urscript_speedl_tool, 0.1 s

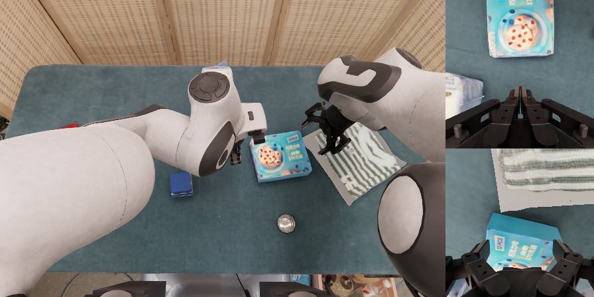R 277 770 330, -34 93 -16, 44 0 -90, 85. L 43 719 275, 19 98 3, 15 0 -99, 2. Camera 860, 1 93 36, 100 -1 0

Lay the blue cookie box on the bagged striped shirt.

speedl(in_tool([0.016, 0.020, -0.005, 0.06, -0.03, 0.23]), a=5) # right
rq_move(0) # right
speedl(in_tool([0.019, -0.005, 0.025, 0.02, 0.03, -0.01]), a=5) # left
rq_move(254) # left
